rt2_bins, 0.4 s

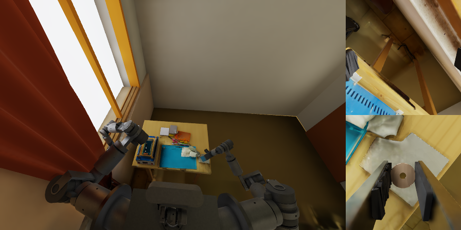R 463 -268 63, 24 17 -96, 58 -82 0, 22. L 415 533 131, 1 -1 -100, 65 76 0, 96. Camera -103 4 1277, 65 4 -76, 8 -100 1

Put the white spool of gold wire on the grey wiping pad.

0 128 129 118 128 128 128 224 128 128 128 128 128 128 0
